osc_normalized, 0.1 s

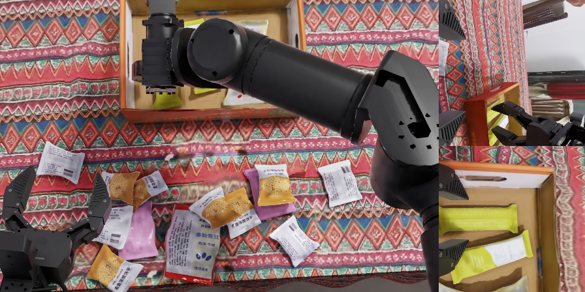R 538 83 48, 24 9 -97, -3 -99 -10, 59. L 368 237 110, 92 -14 -36, -16 -99 -4, 96. Camera 154 14 1016, 26 -1 -97, -5 -100 0

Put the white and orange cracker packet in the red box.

[-0.017, -0.027, 0.057, -0.005, 0.007, 0.003, -0.11, -0.020, -0.005, -0.025, 0.019, 0.070, -0.021, -0.62]
